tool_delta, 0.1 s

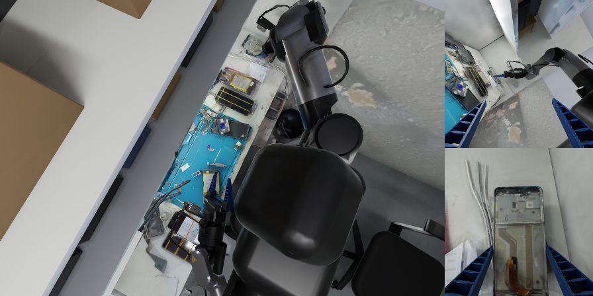R 193 901 621, -36 90 24, 54 -1 84, 76. L -1 734 12, 15 -17 97, 45 -86 -23, 97. Camera 940, 0 99 16, 100 0 0

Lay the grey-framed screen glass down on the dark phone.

R499503503500499501489 L500500500500500500501
